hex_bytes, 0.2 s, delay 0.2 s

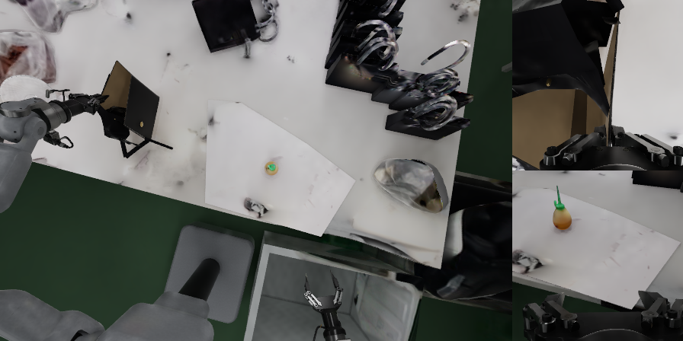R 226 896 -298, -10 60 79, 99 1 12, 88. L -539 852 341, 27 77 58, -91 1 41, 5. Camera 1077, 0 100 8, 100 0 0

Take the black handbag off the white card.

8008008008008008000008257FE82E800800800FFF
